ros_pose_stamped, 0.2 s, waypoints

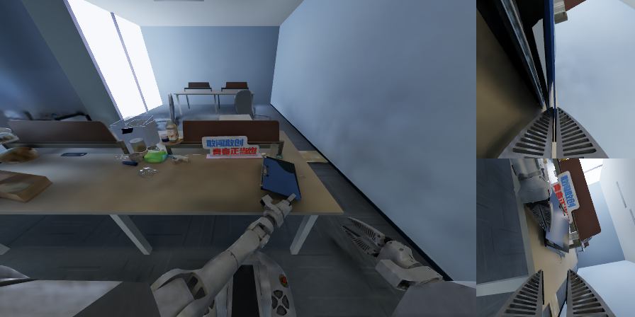R 197 -431 110, 94 23 -24, 29 -20 94, 39. L 400 -286 47, 70 -71 -13, -9 -26 96, 3. Base. Camera -114 23 636, 84 0 -55, 0 -100 0
right_pose: {position: {x: 0.1966, y: -0.4306, z: 0.1099}, orientation: {x: 0.564, y: 0.551, z: 0.530, w: 0.312}}
right_gripper: {position: 0.0386}
left_pose: {position: {x: 0.4000, y: -0.2858, z: 0.0472}, orientation: {x: 0.725, y: 0.196, z: 0.324, w: 0.575}}
left_gripper: {position: 0.0025}
base: {forward: 0.0000, left: 0.0000, turn_left: 0.000}

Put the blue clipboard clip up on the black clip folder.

right_pose: {position: {x: 0.1966, y: -0.4305, z: 0.1099}, orientation: {x: 0.564, y: 0.550, z: 0.530, w: 0.313}}
right_gripper: {position: 0.0395}
left_pose: {position: {x: 0.4004, y: -0.2857, z: 0.0468}, orientation: {x: 0.740, y: 0.200, z: 0.315, w: 0.560}}
left_gripper: {position: 0.0175}
